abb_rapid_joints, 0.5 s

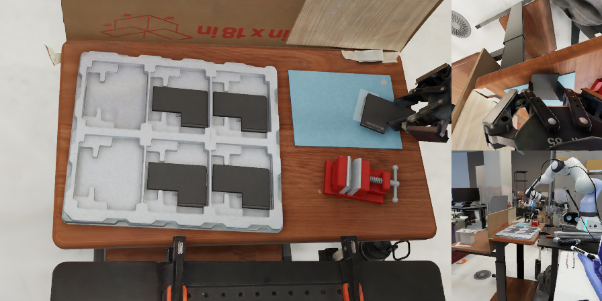R joints -43 46 9 -98 30 130 -125, 561 -278 18, 17 48 -86, -92 39 4, 44. Camera 148 200 851, 38 -19 -91, -9 -98 16
MoveAbsJ [-43.4,45.9,9.1,-98.1,29.8,130.1,-124.9], vmax, fine, tool0;
g_MoveTo 43.9;

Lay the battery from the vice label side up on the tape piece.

MoveAbsJ [-44.4,46.7,9.8,-96.9,31.3,130.5,-127.4], vmax, fine, tool0;
g_MoveTo 3.9;
